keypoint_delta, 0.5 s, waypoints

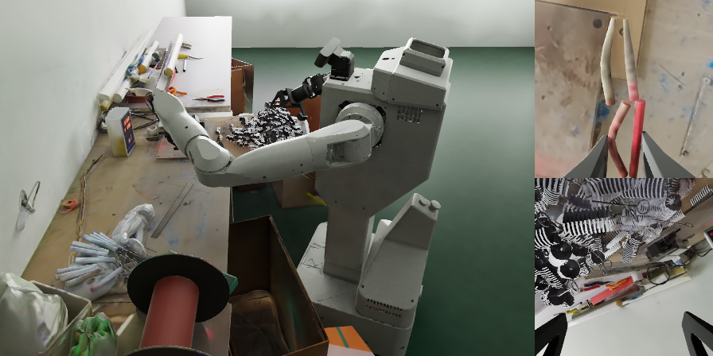R 47 863 1806, -76 58 29, -58 -40 -71, 90. L -339 932 1587, 24 97 10, 22 4 -97, 26. Camera 1021, 0 56 83, 100 0 0

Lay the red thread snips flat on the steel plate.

R499498501498498496503502503 L461494601475502492499506460
